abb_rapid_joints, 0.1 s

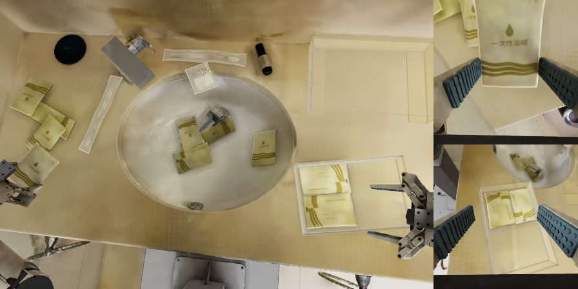R joints 22 32 104 104 -3 25 -133, 323 -347 124, 11 62 -78, 99 -3 11, 76. L joints 48 116 78 107 -139 124 61, 327 377 66, 27 7 -96, -56 -80 -22, 67. Camera 280 -126 743, 22 11 -97, 10 -99 -9
T_ROB_R: MoveAbsJ [21.8,32.2,104.0,104.0,-3.1,24.5,-132.5], vmax, fine, tool0;
T_ROB_R: g_MoveTo 75.6;
T_ROB_L: MoveAbsJ [48.1,116.2,78.4,107.2,-139.3,123.7,61.2], vmax, fine, tool0;
T_ROB_L: g_MoveTo 66.9;

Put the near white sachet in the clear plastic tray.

T_ROB_R: MoveAbsJ [12.7,35.7,114.1,110.9,-0.3,12.8,-135.9], vmax, fine, tool0;
T_ROB_L: MoveAbsJ [52.9,117.7,93.8,107.0,-141.1,120.9,61.3], vmax, fine, tool0;
T_ROB_L: g_MoveTo 56.1;
